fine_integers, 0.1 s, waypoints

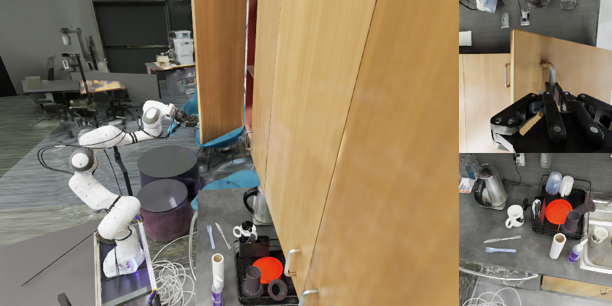R 523 154 599, 75 -61 -24, 63 78 -1, 11. Camera 81 -1112 1205, 37 77 -51, 90 -43 0
52265,15428,59869,6105,17392,-4917,1100

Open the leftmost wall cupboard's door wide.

51676,19144,59871,6708,17376,-5105,1
